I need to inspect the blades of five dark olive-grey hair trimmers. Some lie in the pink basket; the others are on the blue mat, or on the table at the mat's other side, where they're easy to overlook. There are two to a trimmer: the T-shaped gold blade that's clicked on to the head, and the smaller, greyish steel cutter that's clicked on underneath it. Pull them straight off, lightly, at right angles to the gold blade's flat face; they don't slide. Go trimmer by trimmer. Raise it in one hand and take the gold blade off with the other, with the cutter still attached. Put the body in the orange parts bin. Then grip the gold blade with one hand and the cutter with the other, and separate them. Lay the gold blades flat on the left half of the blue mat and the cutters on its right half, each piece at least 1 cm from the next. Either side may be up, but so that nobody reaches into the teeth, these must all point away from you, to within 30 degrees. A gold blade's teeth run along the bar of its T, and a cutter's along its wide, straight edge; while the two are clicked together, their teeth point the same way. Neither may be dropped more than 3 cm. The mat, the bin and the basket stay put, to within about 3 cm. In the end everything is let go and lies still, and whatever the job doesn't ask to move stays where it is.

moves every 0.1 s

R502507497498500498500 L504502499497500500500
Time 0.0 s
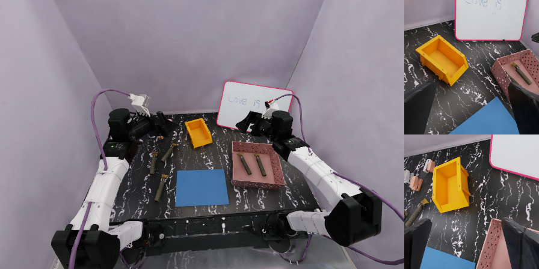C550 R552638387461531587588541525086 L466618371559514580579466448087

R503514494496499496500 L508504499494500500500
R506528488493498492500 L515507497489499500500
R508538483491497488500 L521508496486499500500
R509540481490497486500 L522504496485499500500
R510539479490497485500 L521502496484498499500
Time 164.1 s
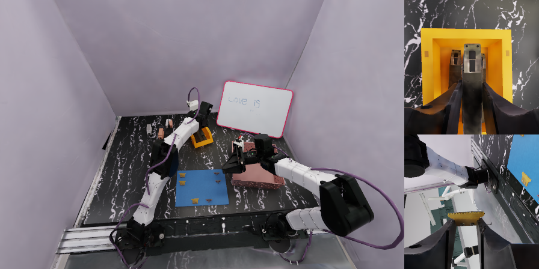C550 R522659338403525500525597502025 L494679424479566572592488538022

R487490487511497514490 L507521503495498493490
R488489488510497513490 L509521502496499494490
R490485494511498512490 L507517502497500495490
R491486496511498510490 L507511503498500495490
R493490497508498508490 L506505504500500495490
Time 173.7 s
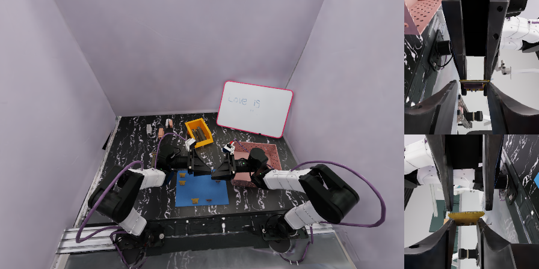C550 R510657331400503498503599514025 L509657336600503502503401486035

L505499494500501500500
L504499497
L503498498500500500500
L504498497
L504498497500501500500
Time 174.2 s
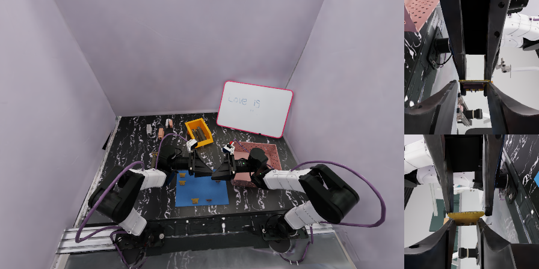C550 R510658330400504497503599514025 L510657335600503501503401486035

L504498498
R500499502 L504498498
R500499502 L503498498
R500499502 L503498498
R500499502 L503498498
R500499502 L503498498
R500499502 L503498499
R500499502 L503498499
R499499502 L503498499
R499499503 L502498500
R499499503 L502498500
R499499503 L502498500
R499499503 L502498500
R499499503 L502498500
R499499503 L502498500
R499499503 L502498500
R499499503 L502498500
R499499503 L502498500
R499498503499502500490 L501498500498499500500
R499498502497502500490 L501497501496499500500
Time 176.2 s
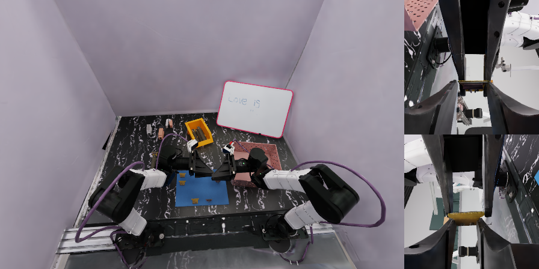C550 R510658330400504496503599513025 L510657335600503500503401486035

R500498501496502500490 L500497501493499500500
R500498501494502500490 L500497501492499500500
R500497500494501500490 L499497502491498500500
R500498500494501500490 L500498501493498500500
R500499500496501500490 L500499500494499500500
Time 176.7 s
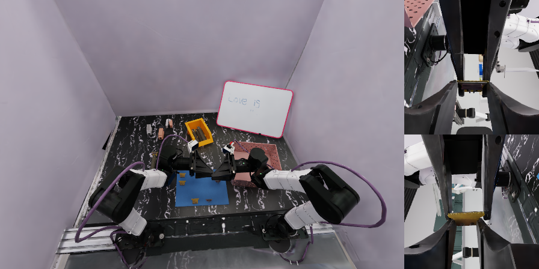C550 R510657330400504496503599510025 L511656334600503499503400493035

R500499500497501500490 L500499500496499500500
L500499500497499500500
hold
hold
hold
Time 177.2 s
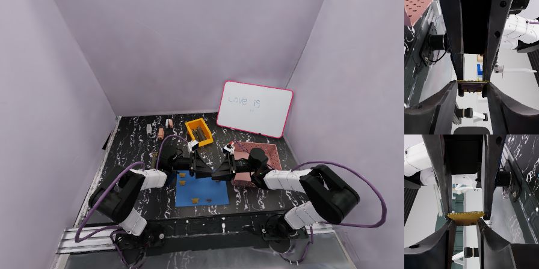C550 R510657330400504497503600509025 L511656334600503499503400494035

hold
L501500500
L502500500
L503500500
L504500500499498500500
L504500500499498500465
L504500501499498500465
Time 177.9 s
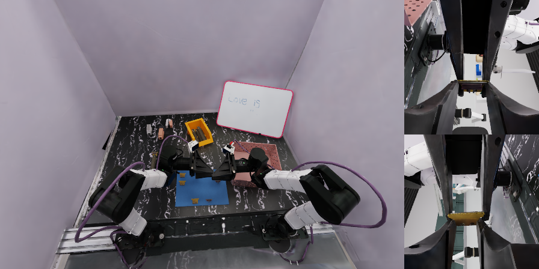C550 R510657330400504496503600509025 L511656334600503499503400496033

L504500500499498500468
L503500500499498500468
L503500501499498500468
L503500501
R504501500 L498500500
R509501500 L493500500
R514501500 L488500500
R516501498 L485500500
R518501498 L482500500
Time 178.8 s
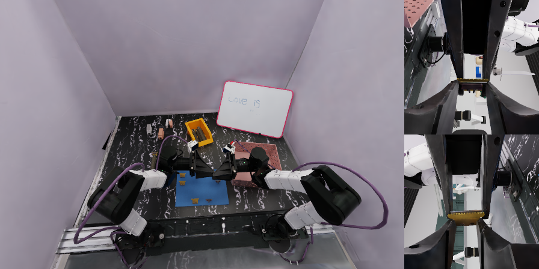C550 R511656331400503497503600509025 L511656334600503501503400496033

R520503498 L480502498
R519504495 L480502498
R513507489497497499490 L483500501
R513509486496496499490 L483498501
R514509486496496499490 L483498502
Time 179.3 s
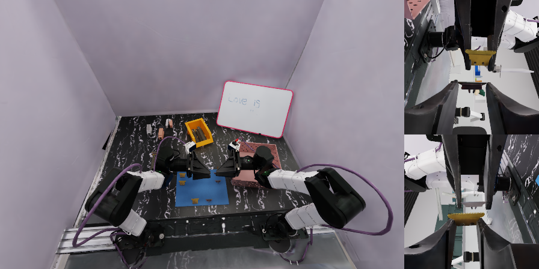C550 R515655334400502501503599510025 L508656333600503500503400497032

R513510487496496499490 L484499502
R511508487496496499490 L487499502
R508507487497495499490 L489500502
R507507487497495499490 L490501502
R507508487497495499490 L490500502
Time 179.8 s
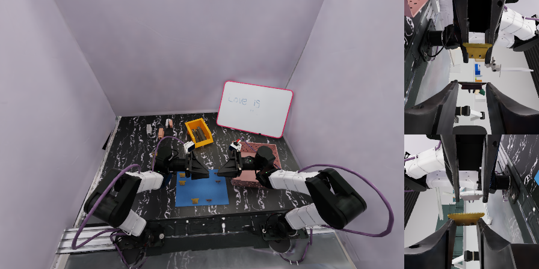C550 R517655333400503501503600510025 L506656333600502500502400497032

R507508488497496499490 L490500502
R506507489497496499490 L491500502
R504504492498497500490 L495500501
R501501496 L498501500
hold
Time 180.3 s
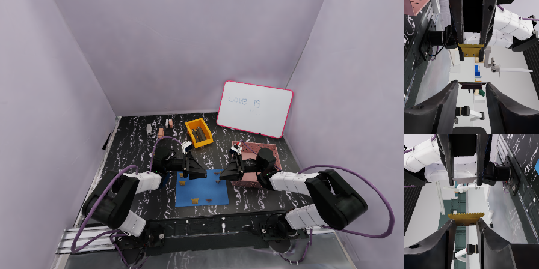C550 R518657330400503497503600507025 L504656333600502501502400497032

hold
hold
hold
hold
R500501501
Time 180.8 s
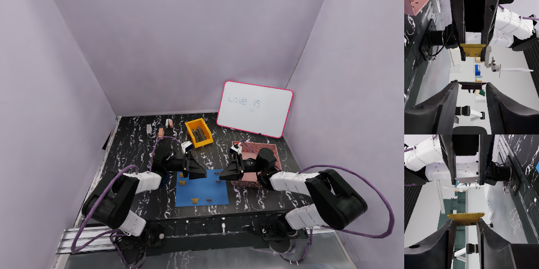C550 R518656330400503497502600508025 L504656333600502500502400496032

R500502501
R500502501
R500502501
hold
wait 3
R502501500500501497490 L501503501500500503490
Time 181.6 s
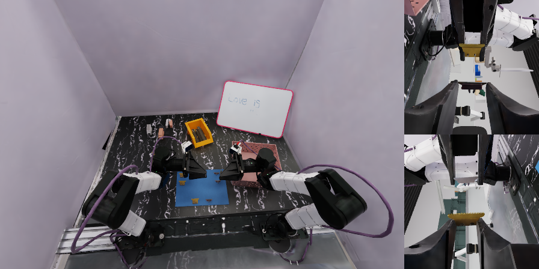C550 R518657330400503497503600507025 L504656333600503500503400496032

R504503500500501494490 L501505501500499506490
R509506500500501486490 L502511501500499513490
R513506501500501481490 L504512502501499518490
R517506502501501475490 L506515504503499524490
R519511501499501471490 L506522503501499528490
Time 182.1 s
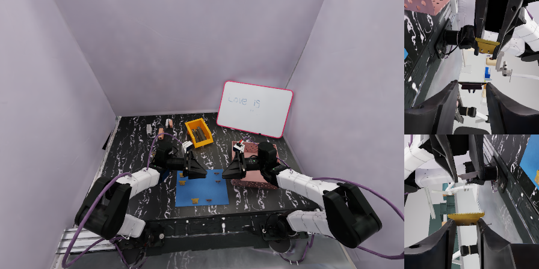C550 R522657332402518500518598509025 L504660335598519502519402497032

R522519497496501468490 L505530498499499531490
R525523493495500465490 L503533495498499533490
R528521491496500464490 L501532495499499533490
R529519489496499465490 L501531497499499533490
R530520489495499465490 L501531499499499533490
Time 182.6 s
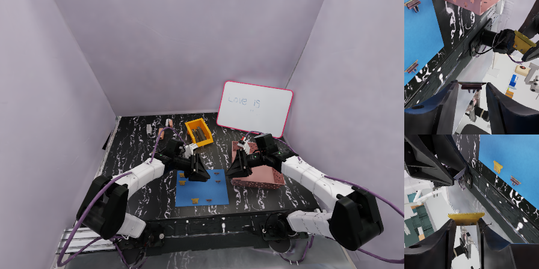C550 R529662334414552502552585507025 L506670334585552501552415500032

R530520489495499466490 L500530500500499533490
R529516490496499466490 L500528501500498533490
R529513491497499467490 L499526501501498532490
R528510491498499467490 L499525502501498532490
R528509492498499467490 L499525503501498532490
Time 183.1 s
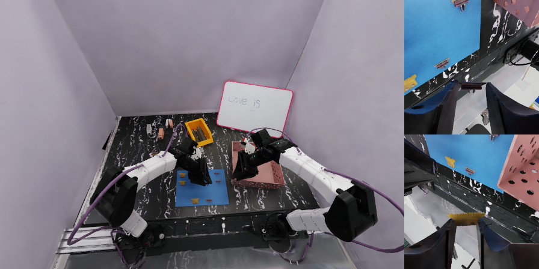C550 R538669333440580502580560504025 L507680333560580499580440501032

R528508492498499467490 L499524503501498532490
R529507493498499467490 L499523503501497532490
R530507494498500467490 L498522502501497532490
R531506494498500467490 L498521502501496532490
R530504495498501468490 L497521502501496532490
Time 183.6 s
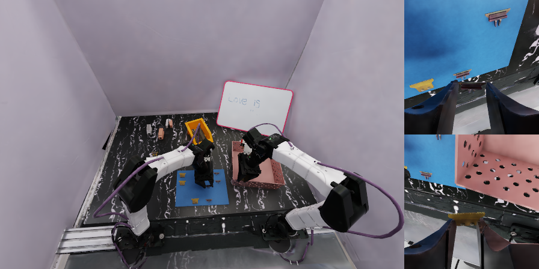C550 R546674333472596501596528505025 L509690333528596498596472500032

R529502495498501469490 L496521502501495532490
R525499495498502475490 L495521501502495527490
R520496495499502481490 L494518500502496521490
R516493496499501486490 L493515499502496516490
R511491496499501490490 L496508501502497511490
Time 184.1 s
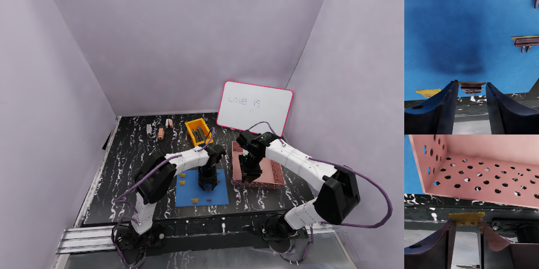C550 R552676333494600502600506504025 L508699333503600497600497501032

R507491496499500493490 L500506503502497507490
R505491495499500494490 L501505502502498505490
R504491495499500495490 L502505501502498503490
R504491495499500496490 L503506501502498503490
R503492496500500497490 L503508501502499502490
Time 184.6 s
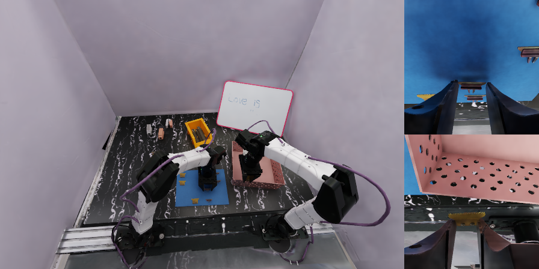C550 R552675333498600502600502503025 L508701334500600497600500503032

R504495496 L503508500502499503490
R503497497 L502508499501499503490
R501498498 L500507498501499503490
L500505498501499503490
L500504498501499503490
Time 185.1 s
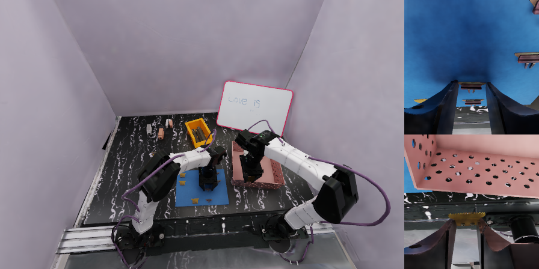C550 R553674332501600501600499503025 L508702334500600498600500502032

L499504498501499503490
L499504497501499503490
L499504497500499503490
L499503498500499503514
L498502499500499502514
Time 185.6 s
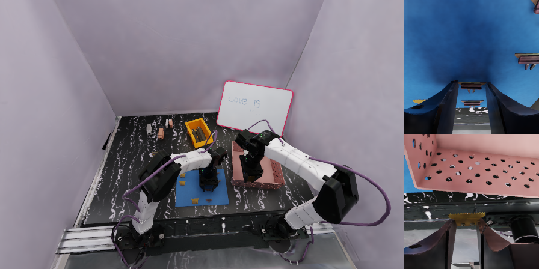C550 R553674332501600501600499503025 L508702334498600499600502503038

L498502500500499502514
L501502499
L503502499
L503502499
L503502499
L503502499
L503502499
L503502499
L503502499
L503502499
L503502499
L503502499
L503502499
L503502499
L503502499
L503502499
L503502499
L503502499
L504499500500500498500
L504496500
L506488501502500495500
L508480502504500493500
L507471505505500492500
L504461506507501491500
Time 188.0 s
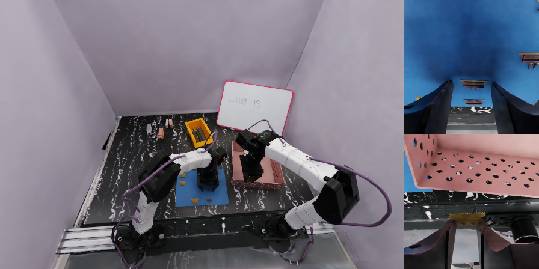C550 R553674332500600502600500503025 L508701334498600500600502504045

R494501500 L491457512509501491500
R487502500 L478456517510501493500
R485502500 L472465516509501496500
R474504501 L463474521510501499500
R465504504 L459482521510502500500
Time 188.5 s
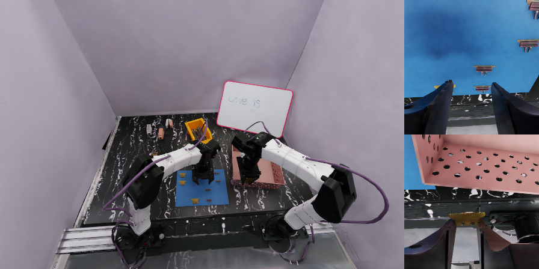C550 R549675330501600500600499505025 L501691338502599510600497505045

R456503506 L455485522511502500500
R463502507 L466484521510503499500
R463504508501504501490 L469484525512503498500
R461506507501504501490 L469487527513504498500
R454508507501503501490 L462491528513504498500
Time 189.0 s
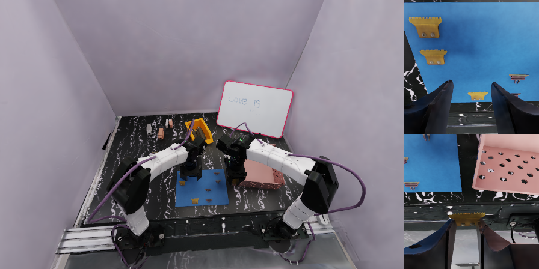C550 R535677330501600500600499506025 L486690343499599517600500505045

R462508504 L468489525512503498500
R463510505501503501490 L470488527514503498500
R461512506502504501490 L470488528515504498500
R455515506502503501490 L463490530515504498500
R463514505 L469489528513503498500
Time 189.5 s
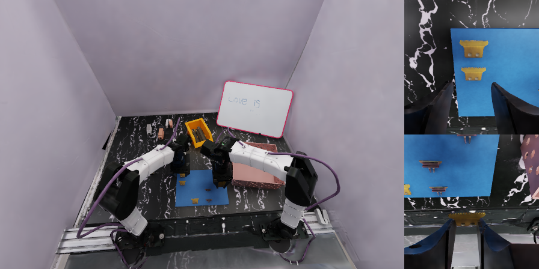C550 R521682329502600500600498506025 L472691349498597525600500506045

R463515505502503501490 L469488529514504499500
R462514507502503501490 L470489529515505499500
R455516507502503502490 L464490530516505499500
R463515505 L469488528514503499500
R464516504 L470487530515504499500
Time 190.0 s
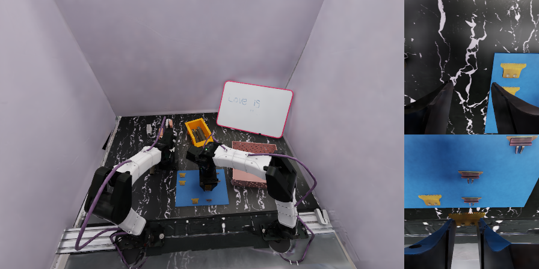C550 R507688328501600500600499506025 L458691355496594534600501507045

R463515505 L471487531516505499500
R456516506 L465489532516505499500
R466516503 L470487528515504498500
R474518502 L473486530515505498500
R483516503 L477485528515507498500
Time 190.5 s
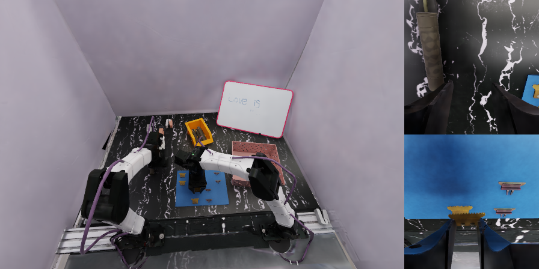C550 R495694328500600501600500505025 L445692362494591542600503508045

R483515505 L477485528515506498500
R484514505 L477486526515505498500
R485513504 L483486524514505499500
R488512504 L487486522513506498500
R491511505 L490485520512506498500
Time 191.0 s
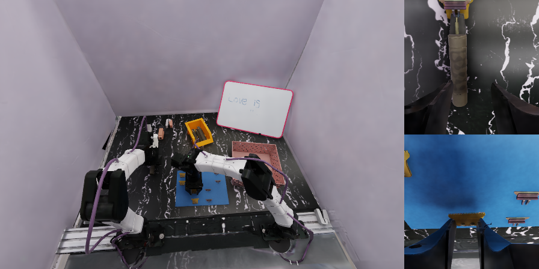C550 R491699328501600500600499504025 L436692366494587549600503507045

R494511505 L491486518511505498500
R495511504 L492487516510504499500
R497513504 L494488515509504499500
R498515503 L493488515509504499500
R500515502 L494489514508504498500
